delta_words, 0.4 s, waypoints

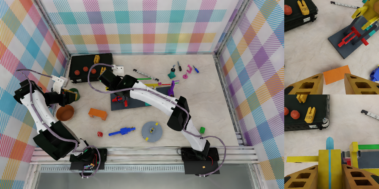R -145 739 504, -21 70 69, 98 16 13, 24. L -357 721 417, 54 64 54, 82 -27 -51, 24. Camera 960, -1 87 50, 100 1 0

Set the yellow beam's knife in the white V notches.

R right 6 up 5 near 3 tipleft 1 close 24 L tipaway 0 open 1
